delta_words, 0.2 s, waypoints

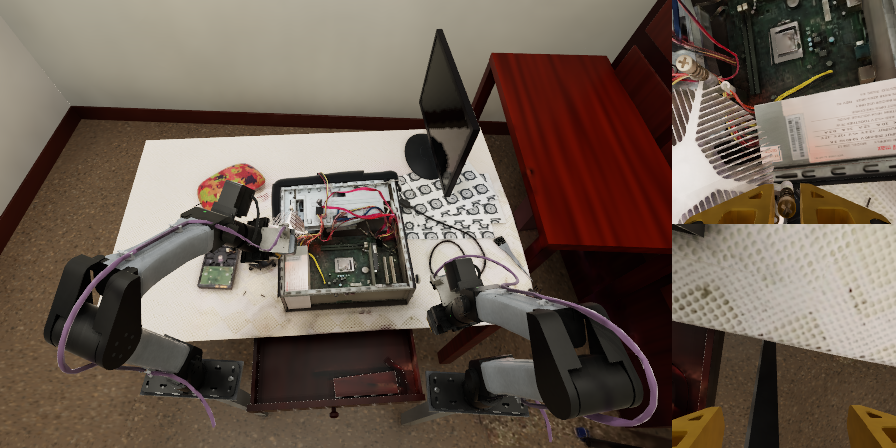R 282 904 271, 1 99 16, 96 -5 28, 53. L -138 778 407, 52 83 21, -7 28 -96, 7. Camera 1003, 0 85 52, 100 0 0

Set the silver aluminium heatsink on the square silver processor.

R right 24 up 7 away 34 ccw 6 tipleft 3 open 1 L right 27 up 15 away 7 tipaway 8 ccw 3 tipright 2 close 7
